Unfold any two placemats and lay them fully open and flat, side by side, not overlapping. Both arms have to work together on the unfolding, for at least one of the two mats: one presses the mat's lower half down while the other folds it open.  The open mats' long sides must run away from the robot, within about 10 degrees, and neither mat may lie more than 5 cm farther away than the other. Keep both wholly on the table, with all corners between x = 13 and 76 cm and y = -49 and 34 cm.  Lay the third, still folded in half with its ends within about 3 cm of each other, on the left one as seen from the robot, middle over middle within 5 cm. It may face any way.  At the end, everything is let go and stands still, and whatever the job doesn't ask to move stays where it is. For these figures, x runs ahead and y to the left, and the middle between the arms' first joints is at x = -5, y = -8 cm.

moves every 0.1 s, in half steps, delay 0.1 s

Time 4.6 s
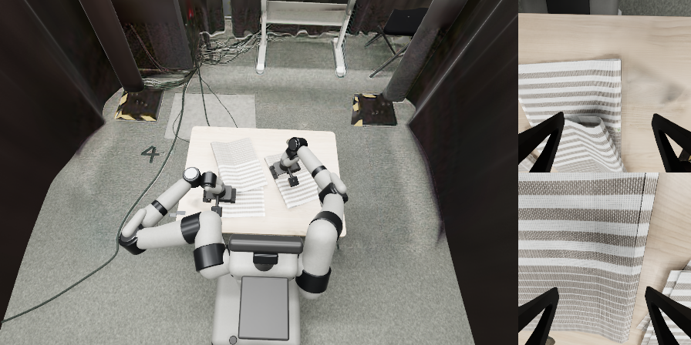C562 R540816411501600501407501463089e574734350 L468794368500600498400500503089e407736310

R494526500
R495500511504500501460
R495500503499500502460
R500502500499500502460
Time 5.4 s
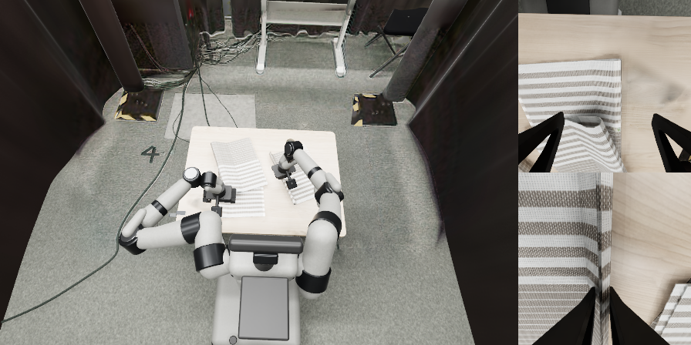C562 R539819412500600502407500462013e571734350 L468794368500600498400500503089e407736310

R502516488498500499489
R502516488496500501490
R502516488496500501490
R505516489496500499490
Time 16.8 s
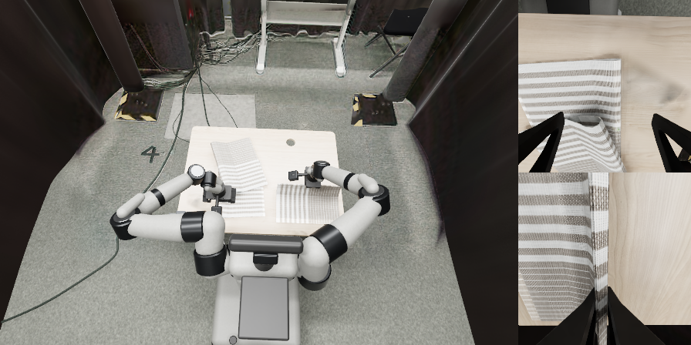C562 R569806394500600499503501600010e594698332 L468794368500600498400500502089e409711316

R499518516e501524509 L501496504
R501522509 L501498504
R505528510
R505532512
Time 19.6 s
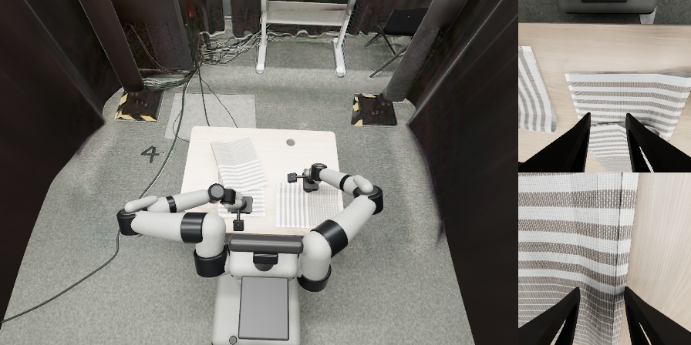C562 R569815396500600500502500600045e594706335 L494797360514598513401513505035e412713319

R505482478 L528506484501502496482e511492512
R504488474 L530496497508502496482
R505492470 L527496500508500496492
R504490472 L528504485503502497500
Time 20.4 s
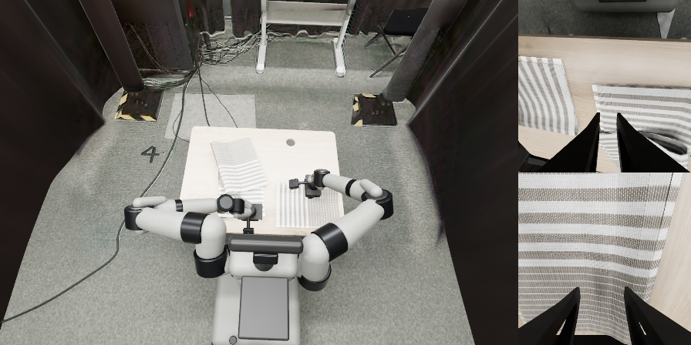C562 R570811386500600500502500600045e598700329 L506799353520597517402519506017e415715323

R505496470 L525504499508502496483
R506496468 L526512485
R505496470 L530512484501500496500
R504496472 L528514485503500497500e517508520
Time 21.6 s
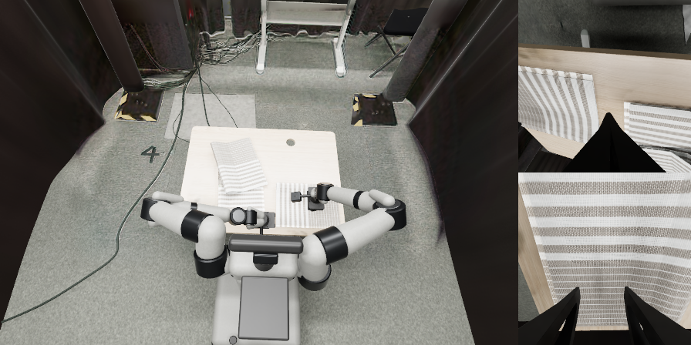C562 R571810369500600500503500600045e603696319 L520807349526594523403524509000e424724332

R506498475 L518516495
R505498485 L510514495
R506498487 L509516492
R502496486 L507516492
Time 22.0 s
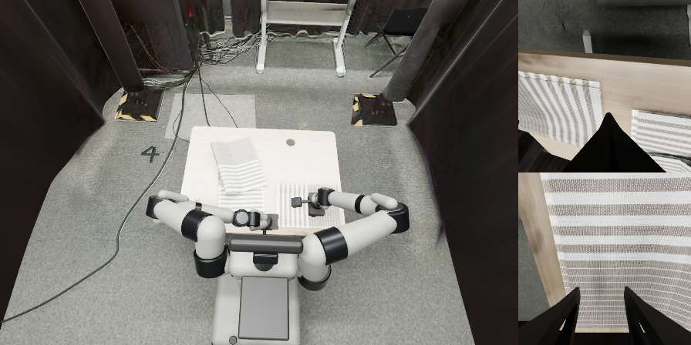C562 R572811364499600499503501600045e604695317 L523809349527593524404525509000e426727335

R503498482 L507518490
R505498485 L507516492
R506496487 L506516494
R504496489 L507514492
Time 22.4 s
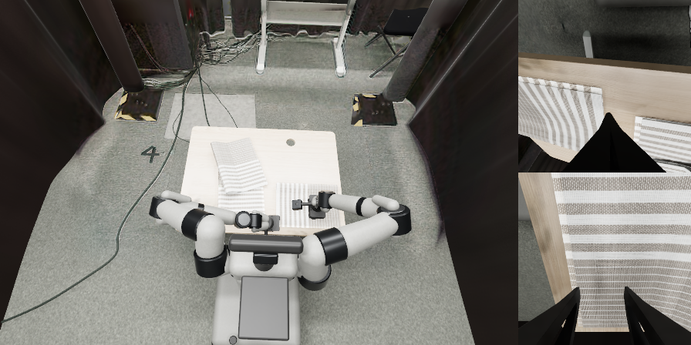C562 R572811360499600499503501600045e605695315 L525812348527593524404525509000e428730336

R503496490 L504514493
R503498490 L502512492e510504507
R503498490 L502512492e510502507
R503498490 L506510495
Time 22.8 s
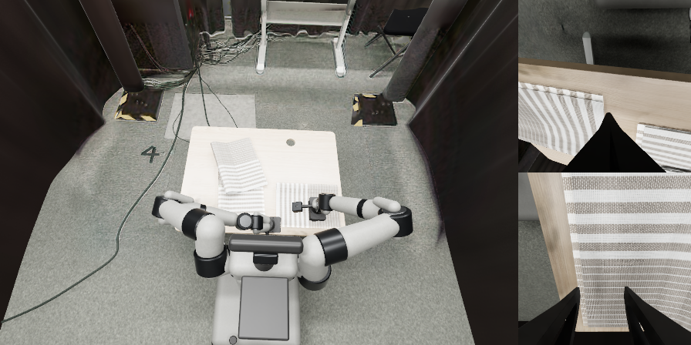C562 R572811358499600499503501600045e605694314 L526814347526594524403524509000e430731336

R503496490 L506508500
R503498490 L505508497
R504498493 L506508495
R503498490 L505510491
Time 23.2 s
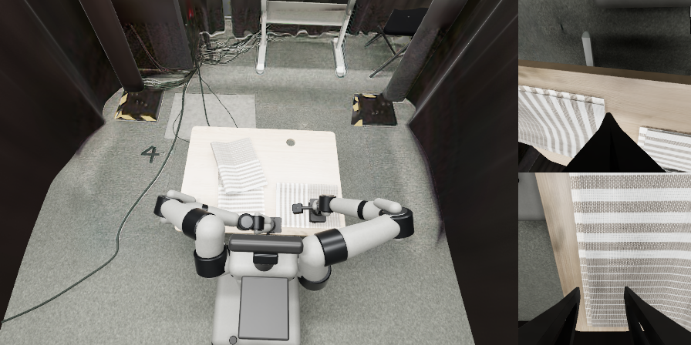C562 R572811356499600499503501600045e606694313 L527816348526594524403524509000e431732337

R503496490 L505510491
R503496490 L504512493
R502496492 L504512495
R502498494 L502508494
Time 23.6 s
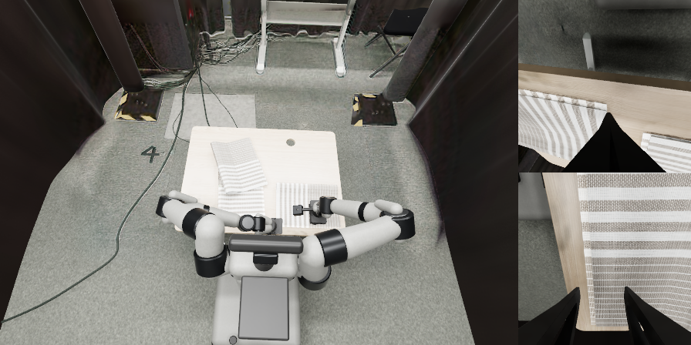C562 R572811354500600499503501600045e606694312 L528817347526594524403524509000e432734338

L502504494
R504498501 L499502496
L499504496
L497504495
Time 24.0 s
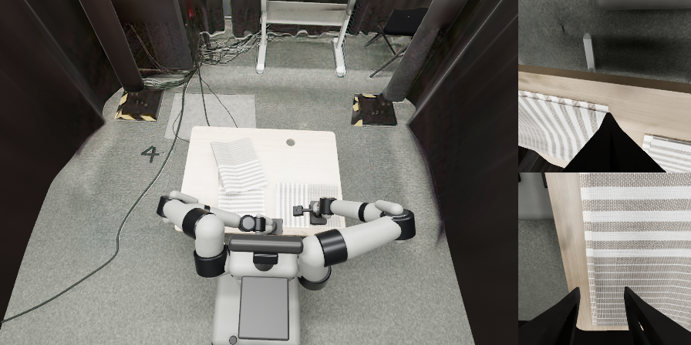C562 R573811354500600499503501600045e606693312 L529818347526594524403525509000e432734338

L497504495
L499502496
hold
hold
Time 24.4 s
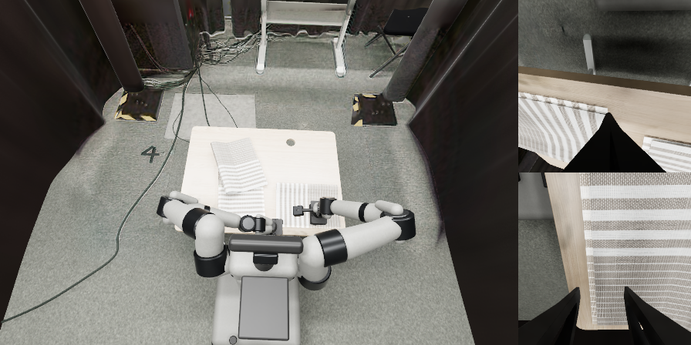C562 R573811354500600499503501600045e606694312 L529818346526594523403525509000e432735338

hold
R501520496500498500500
R502536494
R499544491499498502500
R499540489
R498530493499496502500
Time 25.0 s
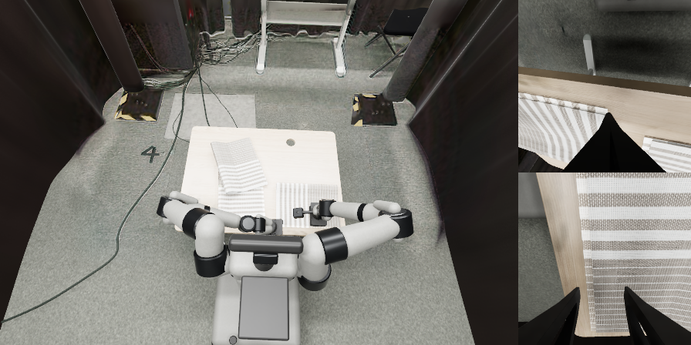C562 R574816354501600501503499600045e606696314 L529818346526594523403525509000e432735338

R497524497
R495520496
R495520496
R496518499
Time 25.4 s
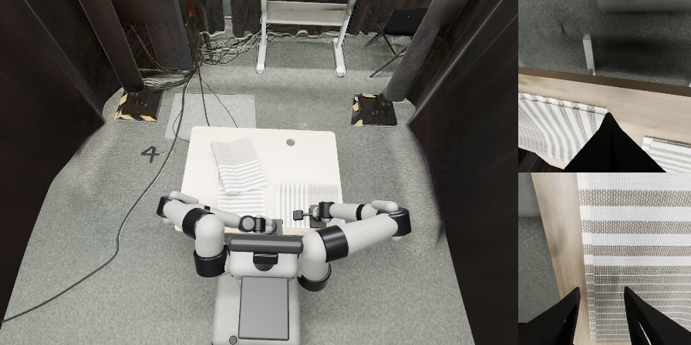C562 R574820353501600501501499600045e606699315 L528818346526594523403525509000e432735338

R496512499
R496510501
R495510503
R495512503
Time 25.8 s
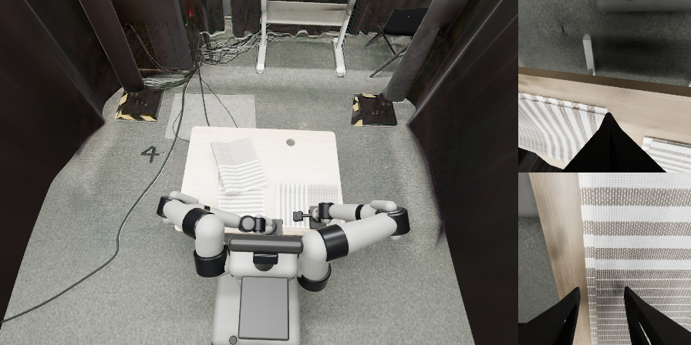C562 R574821352501600501501499600045e606700316 L528818346526594523403524509000e432735338

R495512503
R495508503
R496504501
R496504501
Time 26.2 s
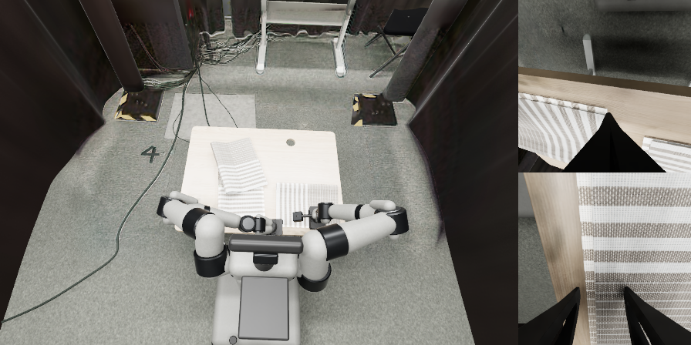C562 R574823353501600501501499600045e606701317 L528818346526594523403524509000e432735338

R496504501
R496504501
R496504501
R496502499
R497502497
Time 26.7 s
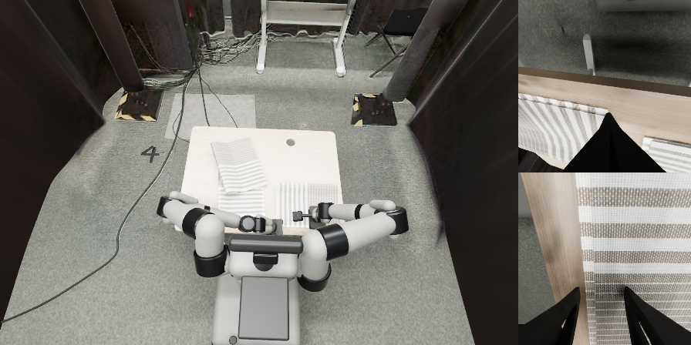C562 R574823353500600501501499600045e606701317 L528818346526594523403524509000e432735338

R499502497
hold
R499502497
R499502497
R499502497
R499504497
R499506497
R499506497498500499460
R499504496498500499460
R500504487496500501470
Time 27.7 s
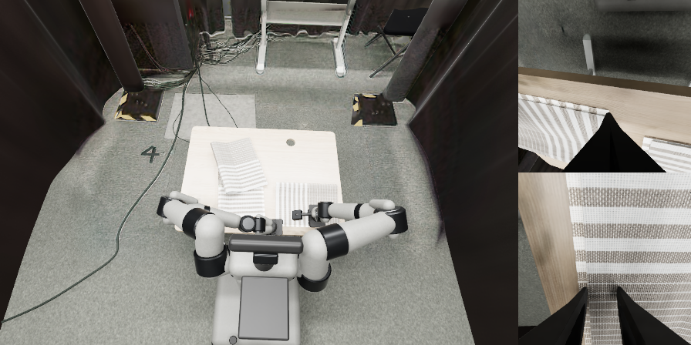C562 R573823355500600503501497600021e606702318 L528818346526594523403524509000e432735338

R502502486496502499489
R502500486496502499493
R502502488496500499493
R505502489496500499493
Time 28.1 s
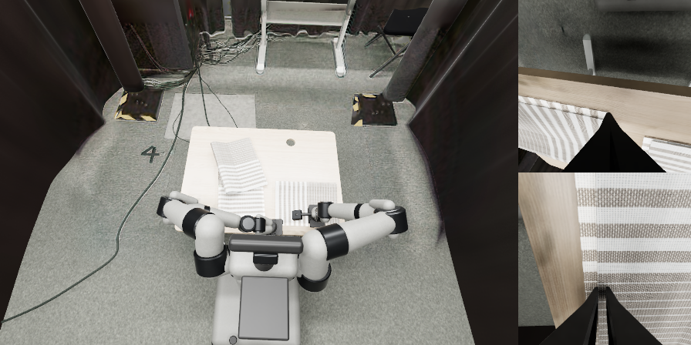C562 R573823355500600503501497600008e606702318 L528818346526594523403524509000e432735338

R504502489
R504502487
R502502486
R504502487
R504502487
R504502487
R504502487
R504502489
R504502489
R504502489
R503502490
R504502489
R504502489
R504502489
R503502490
R503502490
R503502490
R503490490
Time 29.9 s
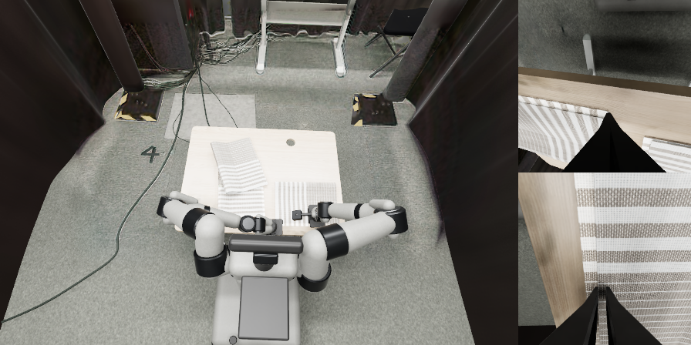C562 R573823355500600503501497600008e606701317 L528818346526594523403524509000e432735338

R503478490
R503468497
R504474508
R504472514
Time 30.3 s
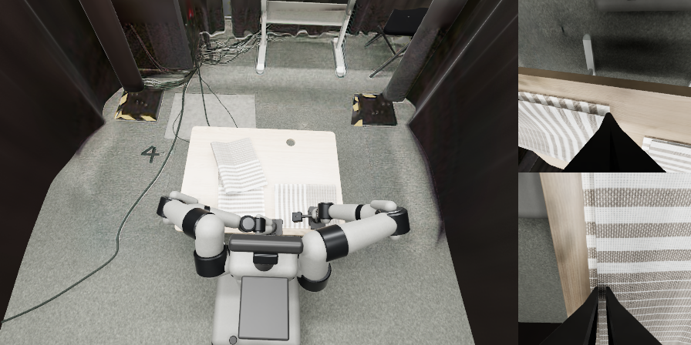C562 R573821352500600499500501600008e606699316 L528818346526594523403524509000e432735338

R503468511
R502462515
R504462514
R503468511
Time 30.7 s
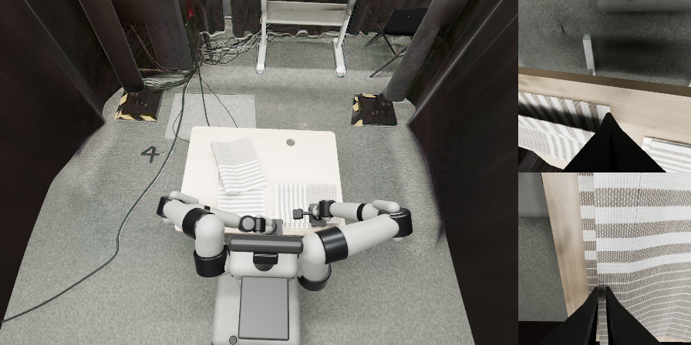C562 R573816353500600500500500600008e606696314 L528818346526594523403524509000e432735338

R504472514 L508502509
R504474516 L517502518
R503472518 L525502522
R503472518 L526500523
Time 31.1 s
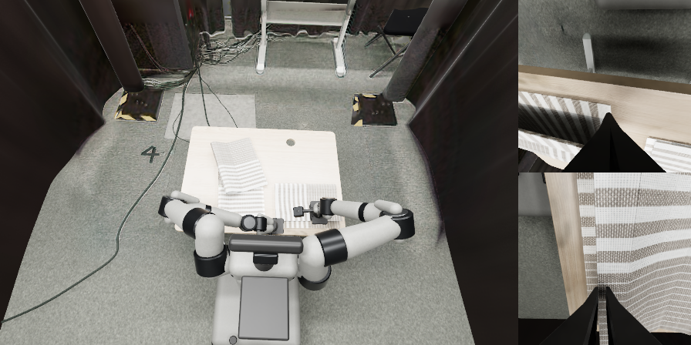C562 R573812354500600499500501600008e606694312 L530819348526594524403524508000e434736339

R502470520 L524504518
R502470520 L523504520
R500470519 L525502520
R498478514 L519500512
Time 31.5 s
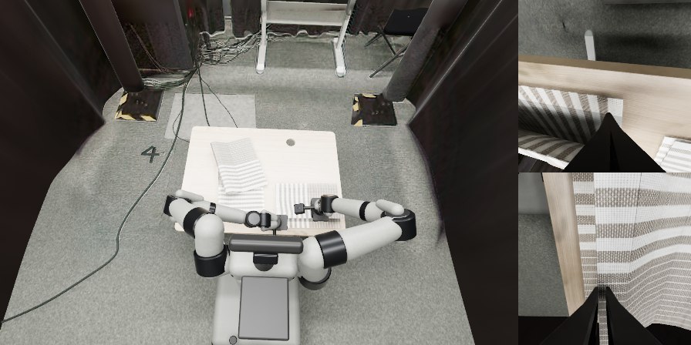C562 R574808357501600500500500600008e605691311 L534819352526594524403524508000e437738341

R495478515 L518502516
R496474520 L519506519
R496468526 L523506528
R495470524 L523504526
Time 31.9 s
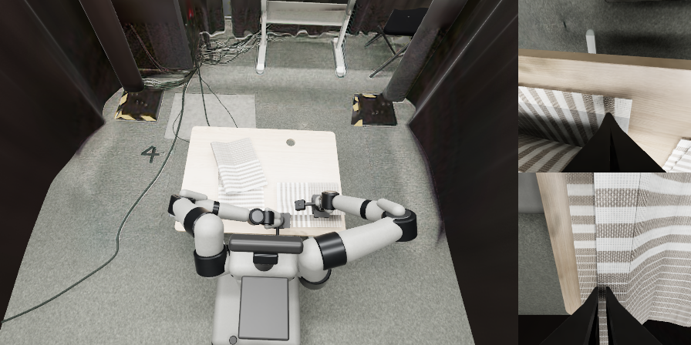C562 R575804360502600500501500600008e605690310 L538821355526594523403524509000e440740342

R492472519 L524506524
R491478514 L519502519
R490478514 L512502516
R490478514 L505502518
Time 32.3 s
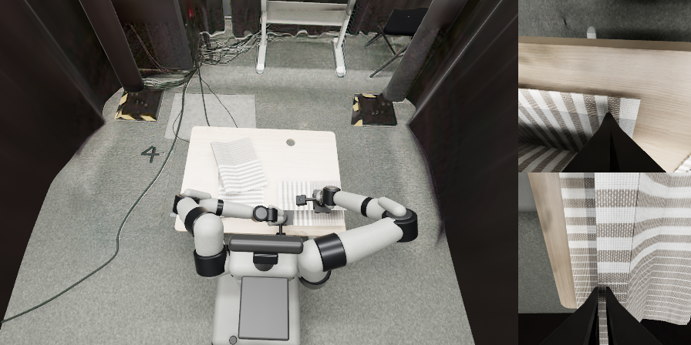C562 R576801363502600501501499600008e605688310 L541822358525594523403524509000e443741343

R492476519 L502504521
R492478519 L502506520
R490478518 L501508517
R491480516 L498508512
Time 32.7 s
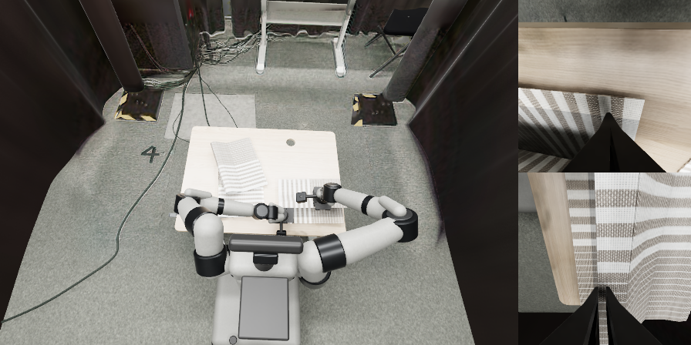C562 R576798365502600500501500600008e604687309 L542822361526594524403524509000e444742344

R489480515 L498510508
R489482515 L496510507
R488482517 L496510507
R489482515 L496510507
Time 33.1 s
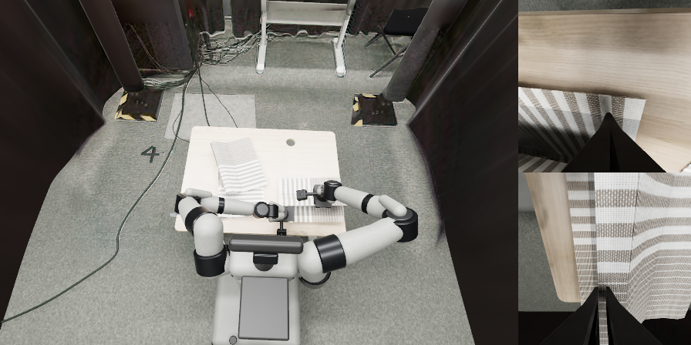C562 R576796367502600500502500600008e604687310 L542822363526593524404525509000e445742344

R488482513 L494512505
R488482513 L494512505
R487482515 L494512505
R488484513 L492514504
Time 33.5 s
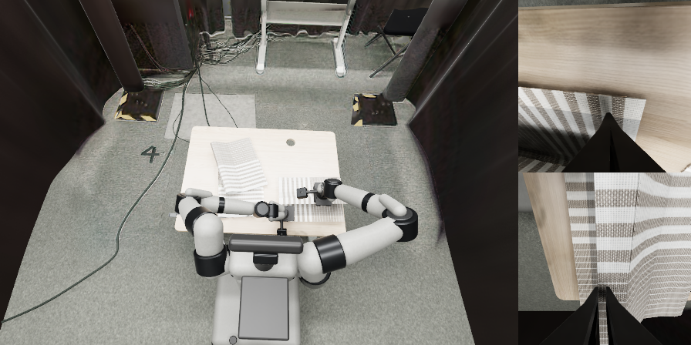C562 R576795369502600500502500600008e604686310 L542822364527593524404525509000e445742344

R488486513 L493514502
R488486513 L493514502
R487484515 L491516501
R487484515 L492516500
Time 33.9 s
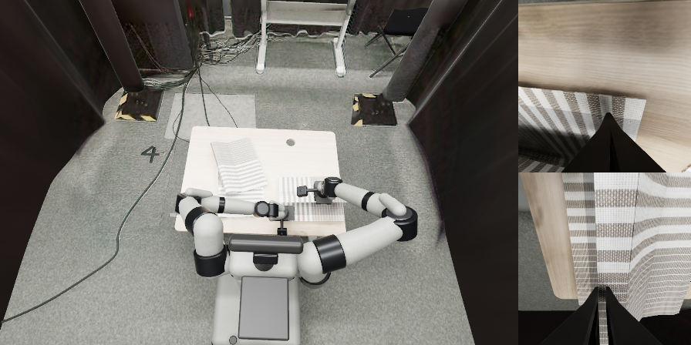C562 R576794370502600500502500600008e604686310 L542822364527593525404525509000e445742344

R487482515 L492518500
R485484514 L492518500
R486486512 L490518497
R485488508 L490518497
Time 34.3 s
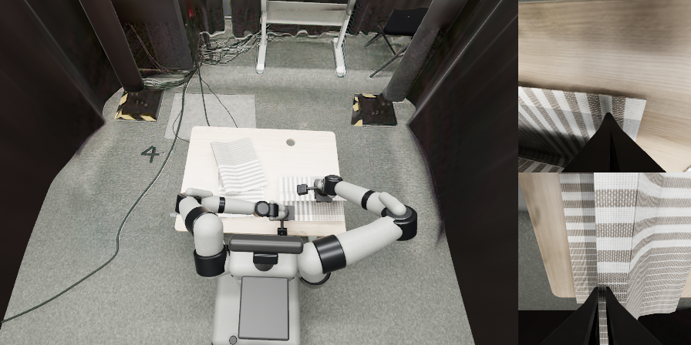C562 R576793372502600500502500600008e603686310 L543822364527593525404525509000e445742344

R486488504 L490518497
R486490504 L490518497
R486490504 L490518497
R486490504 L490518497
R486492504 L490518497
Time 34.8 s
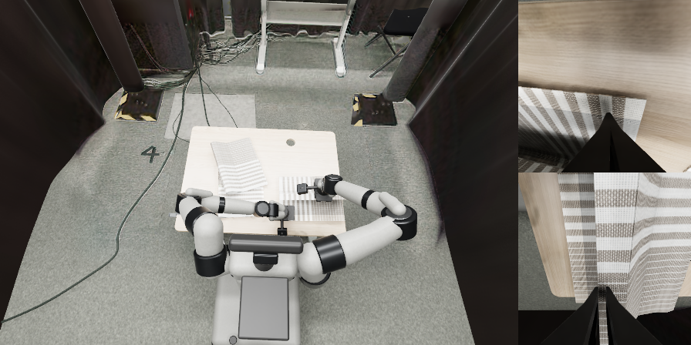C562 R576792372503600500502500600008e603686311 L543822364527593525404525509000e445742344

R487494502 L490518497
R487496500 L490518497
R487496500 L490518497
R487496500 L490518497
R487496500 L490518497
R487496500 L490518497
R487496500 L490518497
R487496500 L490518497
R487496500 L490518497
R487496500 L490518497
R487494509 L490518497
R487490515 L490516497
R488490519 L490516497
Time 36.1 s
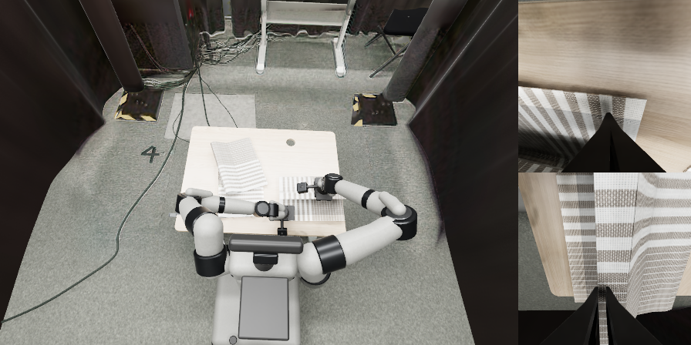C562 R576791374502600501502499600008e603686311 L543822364527593525404525509000e445742344

R489492515 L490516497
R489492515 L490514497
R488494513 L490514497
R488494511 L492512498
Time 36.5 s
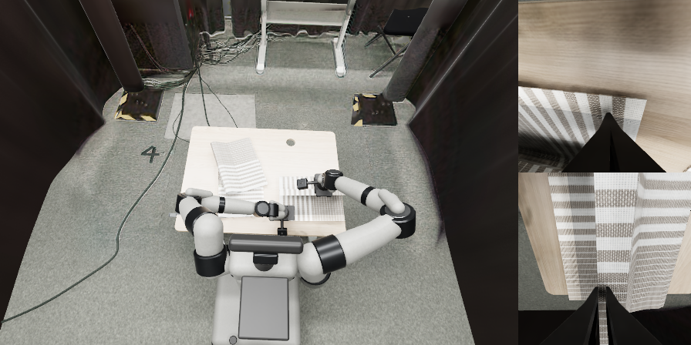C562 R576790377502600501502499600008e602686312 L543822364527593525404525509000e445742344

R488494511 L492512498
R488494511 L492512498
R489494509 L493512496
R489494509 L493510496
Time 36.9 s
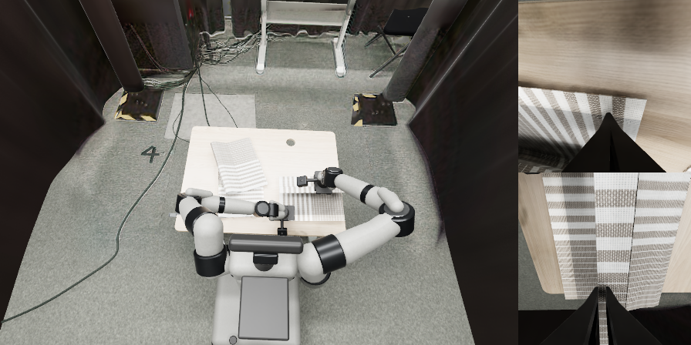C562 R576789379502600501502499600008e602686313 L543822364527593525404525509000e445742344

R490494512 L492510498
R490494512 L493510496
R491496508 L493510496
R491496508 L493510496
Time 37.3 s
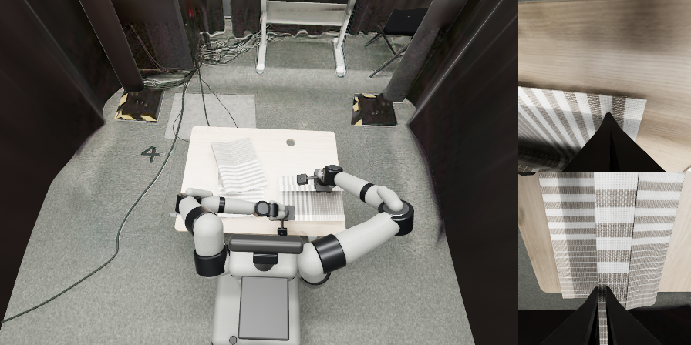C562 R576788381502600501502499600008e602686314 L543822364527593525404525509000e445742344

R491496510 L493508496
R491496510 L493508496
R491498508 L493508496
R491500503 L493508496
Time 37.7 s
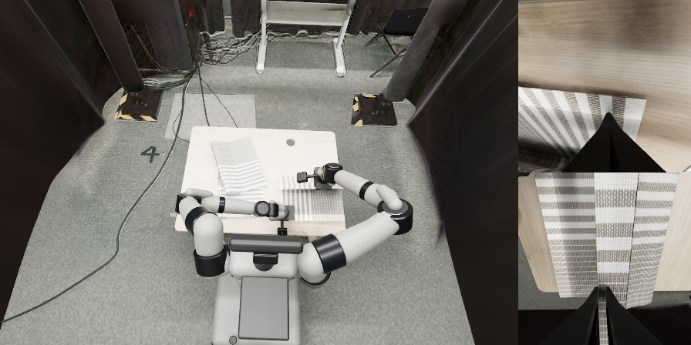C562 R576787383502600502502498600008e601686315 L543822364527593525404525509000e445742344

R492500500 L493508496
R492502498 L493508496
R492502498 L493508496
R492502498 L493508496
R492500498 L493508496
R494500500 L493508496
R494500500 L493508496
R494500498 L493508496
R492500498 L493508496
R494500498 L493508496
R494500498 L493508496
R494500498 L493508496
R494500498 L493508496
R494500498 L493508496
R496500499 L493508496
R496500499 L493508496
R496500499 L493508496
R496500499 L493508496
R496500499 L493510496
L493508496
L493508496
R497492529 L493508496
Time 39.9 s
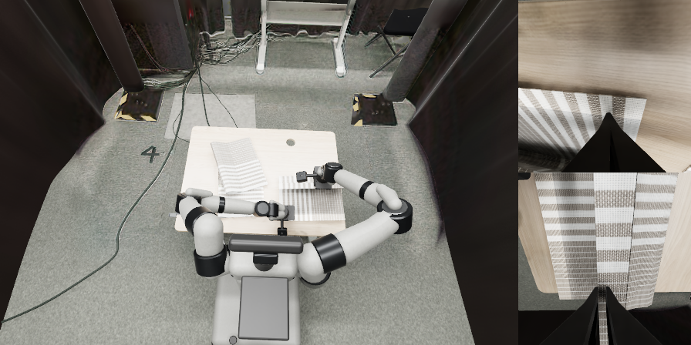C562 R575787383501600501502499600008e601686316 L543822364527593525404525509000e445742344

R497484556 L495508496
R499478571 L493510496
R502490568 L493510496
R504498570 L493510496
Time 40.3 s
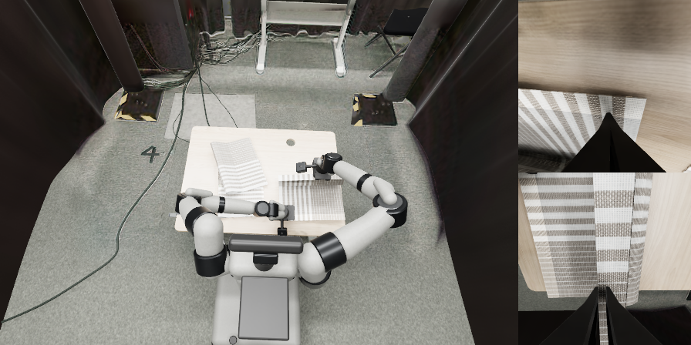C562 R575783394500600501502499600008e599687321 L543822364527593525404525509000e445742344

R504502570 L493510496
R506510569 L493510496
R507518571 L493510496
R509522566 L493510496
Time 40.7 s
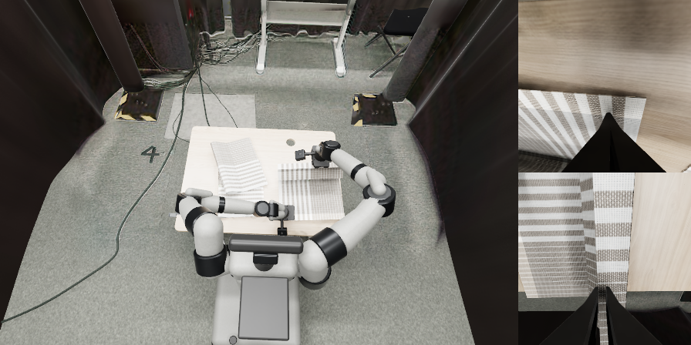C562 R574783409500600501501499600008e594692330 L543822364527593525404525509000e445742344

R508532563505502497493 L493510496
R510538562509502497493 L494510494
R512542556509502497493 L494510494
R511548554511504497493 L494510494
